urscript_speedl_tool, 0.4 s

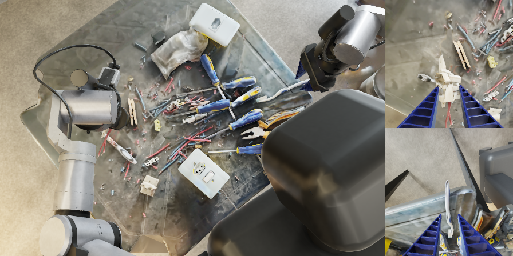R 291 1234 358, -17 98 -6, 34 0 -94, 30. L -205 1189 249, 5 98 17, 97 0 -26, 36. Camera 1276, 0 98 19, 100 0 0

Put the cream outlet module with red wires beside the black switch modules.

speedl(in_tool([0.000, 0.000, 0.000, 0.00, 0.00, 0.00]), a=5) # right
rq_move(181) # right
speedl(in_tool([0.060, 0.173, 0.010, 0.05, -0.05, -0.38]), a=5) # left
rq_move(178) # left
